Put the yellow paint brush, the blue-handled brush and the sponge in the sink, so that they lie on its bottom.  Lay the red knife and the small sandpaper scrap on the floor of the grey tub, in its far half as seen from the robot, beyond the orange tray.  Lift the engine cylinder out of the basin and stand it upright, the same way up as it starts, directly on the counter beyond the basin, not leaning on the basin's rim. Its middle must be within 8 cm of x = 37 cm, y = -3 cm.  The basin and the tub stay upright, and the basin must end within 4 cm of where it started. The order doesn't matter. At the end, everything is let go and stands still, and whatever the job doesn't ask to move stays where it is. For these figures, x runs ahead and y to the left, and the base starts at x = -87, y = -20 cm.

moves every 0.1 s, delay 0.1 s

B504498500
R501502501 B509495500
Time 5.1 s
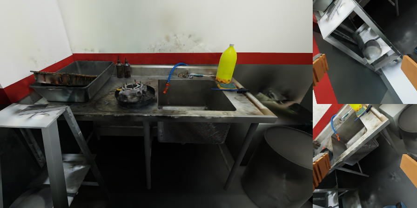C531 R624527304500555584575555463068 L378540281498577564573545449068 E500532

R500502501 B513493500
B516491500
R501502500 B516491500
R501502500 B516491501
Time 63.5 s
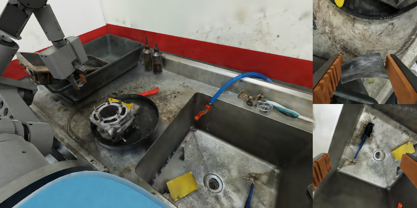C544 R575592261500600500402500519068 L423584367500600501470501405039 E536546

B504505480
B504505480
B504505481
B504505481
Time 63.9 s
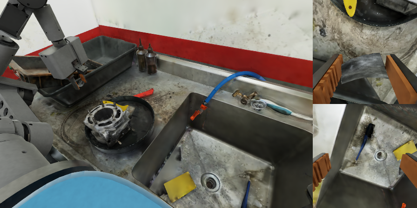C544 R575592261500600500402500519068 L423584367500600501470501405039 E536546

B504505480
B504506480
B504506480
B504506480
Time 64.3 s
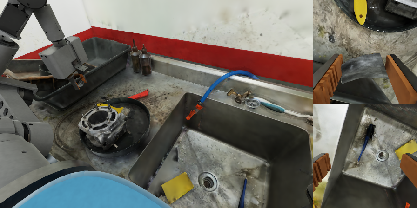C543 R574591263500600500402500518068 L422584368500600501470501404039 E536546

B504505480
B504505480
B504505480
B504505480
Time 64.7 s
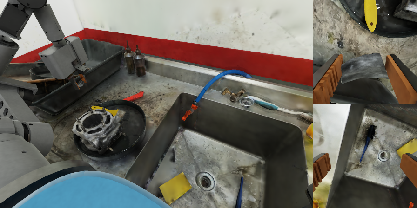C543 R574591263500600500402500518068 L422584368500600501470501404039 E536546

B504505480
B504505480
B504506481
B504506481
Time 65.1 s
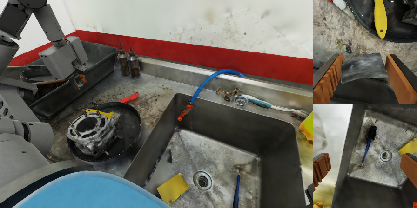C544 R575591267500600500402500517068 L422584371500600501471501404039 E536546

B504506480
B503505480
B503505480
B504505480
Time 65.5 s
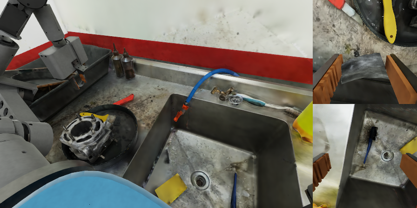C544 R575591267500600500402500517068 L422584371500600501471501404039 E536546

B503504486
B502503492
hold
hold
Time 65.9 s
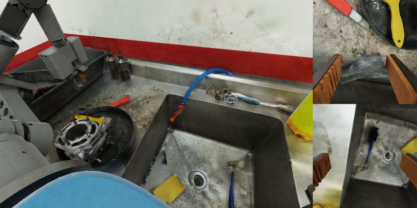C544 R576592261500600500402500518068 L423585366500600501471501404039 E536546

hold
hold
L489495508502494500500
L479490515504488499500
L467486524507481497500
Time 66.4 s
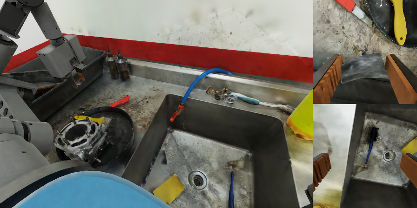C544 R576592261500600500402500518068 L420583368500600503477503403039 E536546

L458483532509476497500
L456484536510474497500
L456486538510474496500
L457490542509473496500
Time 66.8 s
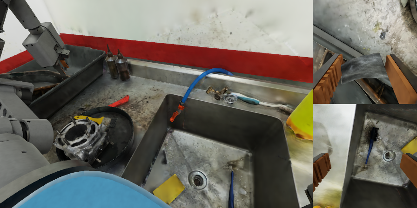C544 R576592261500600500402500518068 L403576383502598517513517402039 E536546

L458494545509473497500
L461501547509474498500
L463506549508474498500
L468512549507475499500
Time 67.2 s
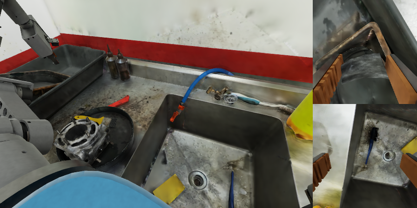C544 R576592261500600500402500518068 L383575406496595532556529423039 E536546

L471517550508476500500
L474524550508478500500
L477528549507479501500
L481532544506481501500
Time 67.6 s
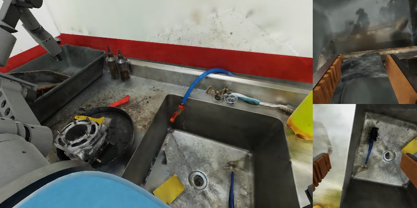C544 R576592261500600500402500518068 L371585428483590540580536452039 E536546

L484535540506484501500
L489533527503491501500
L494529514
L496526509
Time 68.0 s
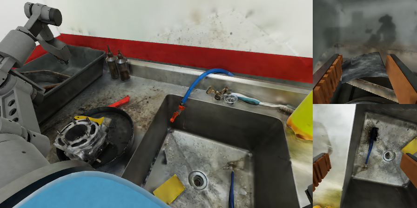C544 R576592261500600500402500518068 L366599441477588541586539466039 E536546

L496525507
L496525507
L496526506
L496526506
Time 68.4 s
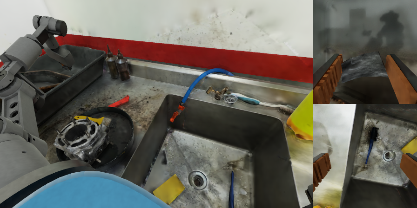C544 R576592261500600500402500518068 L365608443477588541586539466039 E536546

L495525507
L497520505
L498515503
L499507502
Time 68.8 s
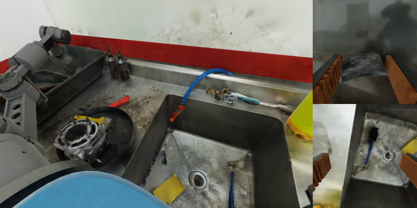C544 R576592261500600500402500518068 L363618446477588541586539466039 E536546

hold
hold
hold
L500500500500500501516
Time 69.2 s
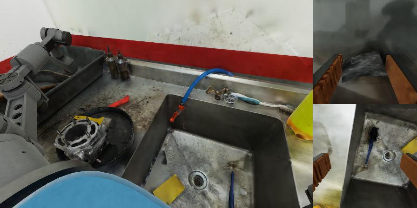C544 R576592261500600500402500518068 L363619446476588541586539466039 E536546

L500500500500499500516
hold
hold
hold
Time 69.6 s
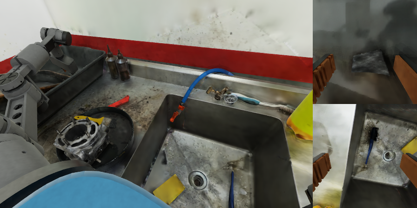C544 R576592261500600500402500518068 L363619446476588541586539467054 E536546

hold
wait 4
L503487497
L505474493
L505463490501501501500
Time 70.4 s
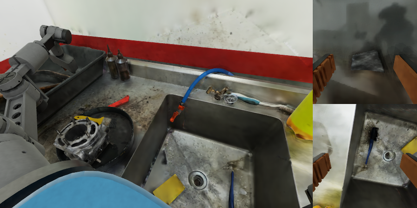C544 R576592261500600500402500518068 L364615445476588541586538466054 E536546

L507456488
L509455487
L513455487499500500500
L531463484493503502500
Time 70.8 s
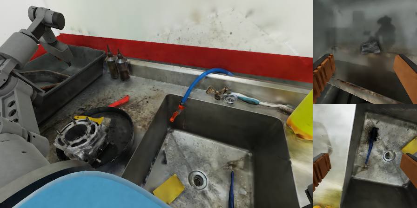C544 R576592261500600500402500518068 L368596440476588541585539466054 E536546

L548470482487505504500
L555478481485506505500
L558485479485506505500
L557492476486507504500
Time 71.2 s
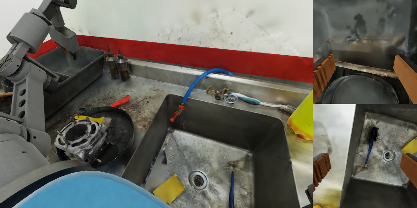C544 R576592261500600500402500518068 L387585431473593526580537453054 E536546

L557497473486507503500
L554503471486507502494
L554508469486507502494
L551512466487506501500
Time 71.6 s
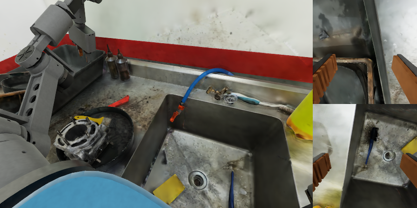C544 R576592261500600500402500518068 L414585416470595506572527436050 E536546

L549515464488507500500
L546518463488507500500
L544519462488506500500
L542521461489507499500
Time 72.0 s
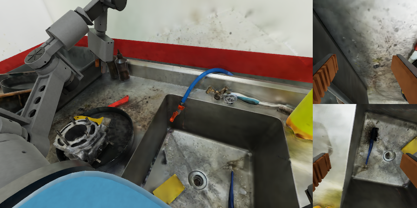C544 R576592261500600500402500518068 L434593399470595491566515426050 E536546

L541523460490507499500
L535521464491506499500
L529519469492505499500
L519513479494503499500
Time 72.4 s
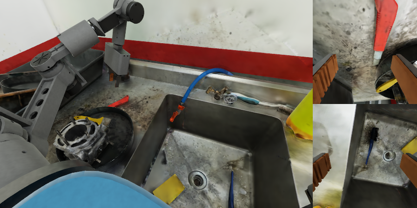C544 R576592261500600500402500518068 L450602383470593481559503420050 E536546

L511507489497502499500
L505503495
hold
hold
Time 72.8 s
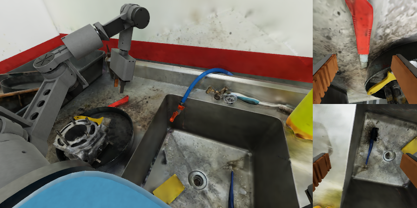C544 R576592261500600500402500518068 L453604380470593479558500418050 E536546

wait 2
L495510499500499500500
L490521497499498500500
L487527495
L487530494
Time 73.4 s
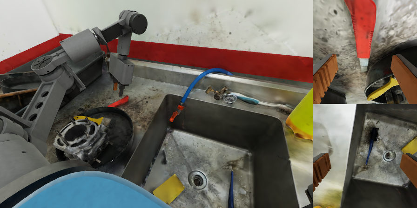C544 R576592261500600500402500518068 L450610379470593478559500419050 E536546

L490525494
L493519495
L495515496
L495513497
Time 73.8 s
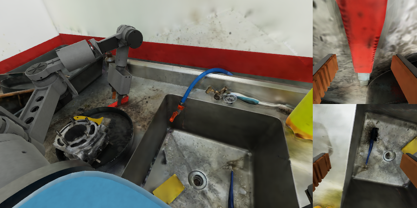C544 R576592261500600500402500518068 L446620377471593477559499419050 E536546

L496511498
L497508498
L498504499500499500460
L499501500500499500460
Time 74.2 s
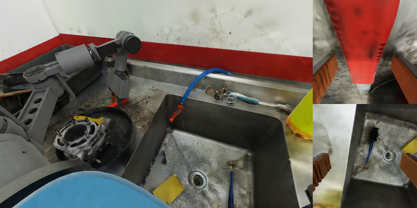C544 R576592261500600500402500518068 L445624376471593477559499420040 E536546

L500500500500500500471
L500500500500500500471
L500500500500500500471
hold
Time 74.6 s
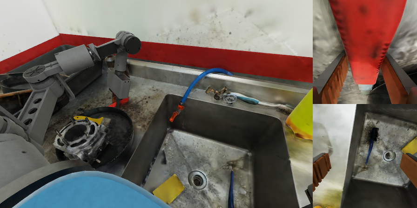C544 R576592261500600500402500518068 L445624376471593477560499420030 E536546

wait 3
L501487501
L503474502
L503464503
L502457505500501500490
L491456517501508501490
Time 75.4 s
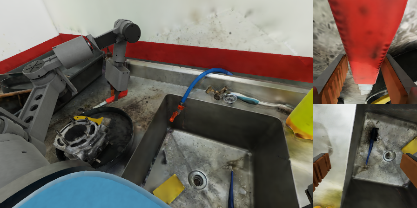C544 R576592261500600500402500518068 L445612377470593477560499420030 E536546

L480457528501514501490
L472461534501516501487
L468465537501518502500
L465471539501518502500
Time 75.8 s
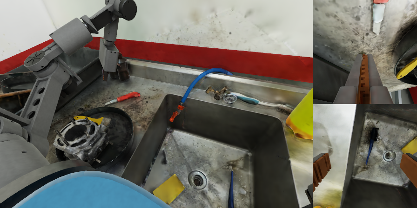C544 R576592261500600500402500518068 L436594390465593485539500408000 E536546

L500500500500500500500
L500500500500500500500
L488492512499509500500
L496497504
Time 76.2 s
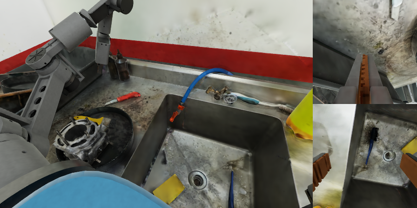C544 R576592261500600500402500518068 L430589397463592490528501404000 E536546

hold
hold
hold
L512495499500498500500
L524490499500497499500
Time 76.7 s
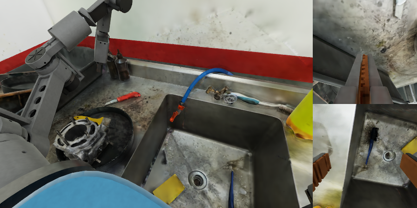C544 R576592262500600500402500518068 L432588397463592490529501404000 E536546

L541490494501496498514
L554492489502494497514
L553511489501493496540
L548530490501492496538
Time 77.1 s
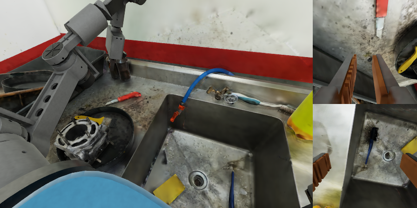C544 R576592261500600500402500518068 L449586394467594489537502407027 E536546

L533536493500494498511
L519537496499497499500
L510526498
L505514499499499499500
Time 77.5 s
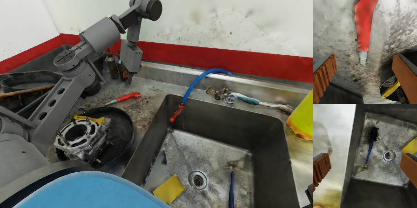C544 R576592261500600500402500518068 L462601391471595486545500410051 E536546

L502506500
hold
hold
hold
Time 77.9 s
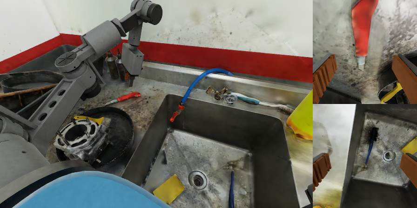C544 R576592261500600500402500518068 L463603391472595485546499411051 E536546

L495513500501501500500
L491526499501502500500
L487531498
L487533497
L491527497
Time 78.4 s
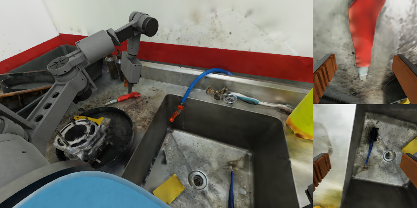C544 R576592261500600500402500518068 L459614390472595487544500410052 E536546

L493520497
L495515498
L496512498
L498506499
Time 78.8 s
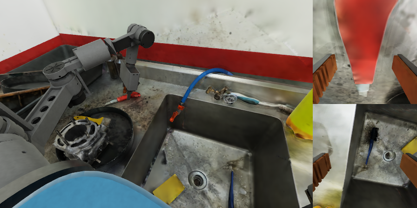C544 R576592261500600500402500518068 L456622389472595487544500410052 E536546

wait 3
L499501500
L499502500
L499502500
L499502499
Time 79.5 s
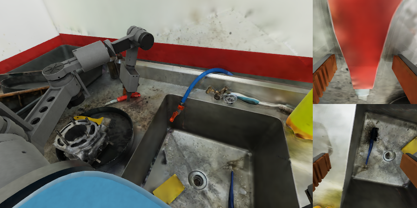C544 R576592261500600500402500518068 L456624389472595486544500410052 E536546

L499502499
L500502500
L499502500
L500500500
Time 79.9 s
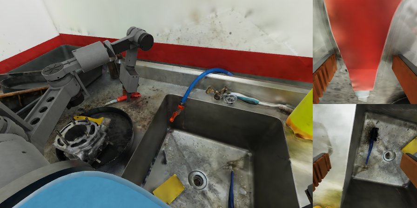C544 R576592261500600500402500518068 L456624389472595486544500410052 E536546

L500500500
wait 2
L500501500500500500460
L500501500500500500460
L499501500500500500470
L500501500500500500470
